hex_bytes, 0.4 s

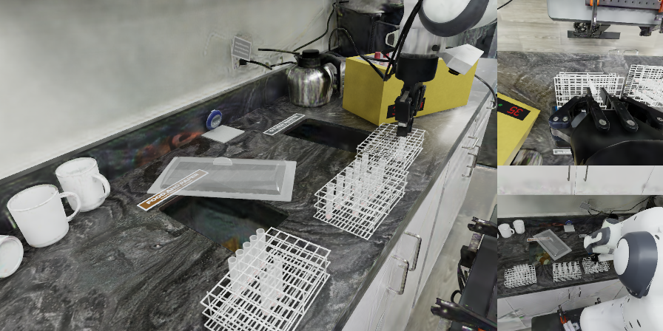R 329 327 704, 0 100 0, -62 0 -79, 27. Camera 414, -3 49 87, 100 7 0

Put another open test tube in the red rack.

8017FB86F800800800B2A
